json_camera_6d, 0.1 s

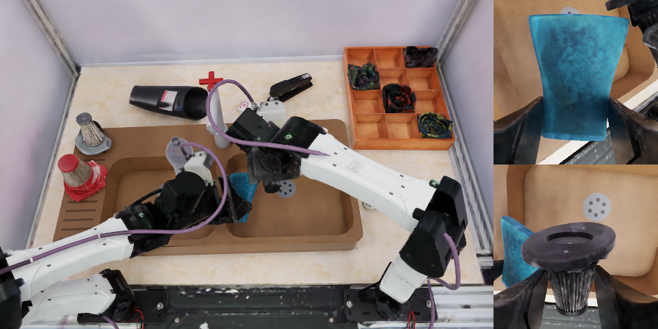R 50 17 868, -3 -2 100, 99 -11 2, 46. L -23 91 901, 63 -27 73, 74 -7 -67, 60. Camera 964, -5 -49 -87
{"right": {"position": [0.050, 0.017, 0.868], "rotation": [-0.114, -0.993, -0.027, 0.993, -0.114, 0.022], "gripper": 0.046}, "left": {"position": [-0.023, 0.091, 0.901], "rotation": [-0.232, -0.961, -0.151, 0.742, -0.075, -0.666], "gripper": 0.060}}

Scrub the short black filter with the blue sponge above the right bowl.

{"right": {"position": [0.050, 0.018, 0.868], "rotation": [-0.114, -0.993, -0.026, 0.993, -0.114, 0.023], "gripper": 0.001}, "left": {"position": [-0.010, 0.112, 0.880], "rotation": [-0.234, -0.959, -0.158, 0.727, -0.065, -0.683], "gripper": 0.019}}
